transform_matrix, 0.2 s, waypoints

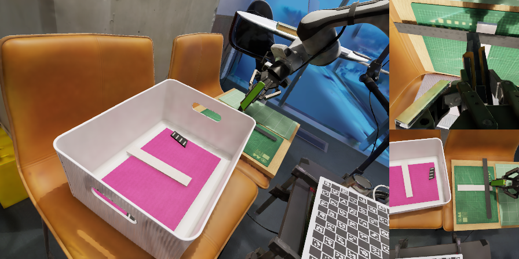R 615 -307 121, 20 64 -74, -97 5 -23, 32. Camera 455 442 440, 33 -73 -60, -77 -57 27
matrix: 0.109 -0.973 0.204 0.615 -0.768 0.048 0.639 -0.307 -0.632 -0.226 -0.742 0.121; gripper: 0.032

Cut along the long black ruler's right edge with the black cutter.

matrix: 0.115 -0.970 0.216 0.616 -0.771 0.050 0.635 -0.309 -0.626 -0.240 -0.742 0.121; gripper: 0.000
